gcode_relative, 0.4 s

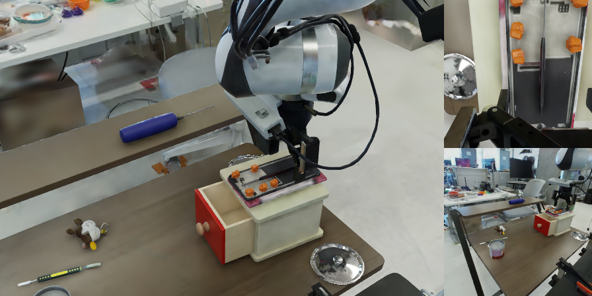R 586 -217 136, 1 -1 -100, 100 -6 1, 86. Camera 23 259 732, 68 -41 -60, -51 -86 0

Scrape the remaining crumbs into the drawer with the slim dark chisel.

G91 G1 X-0.3 Y0.4 Z0.1 A0.0 B0.0 C0.0 S85.5
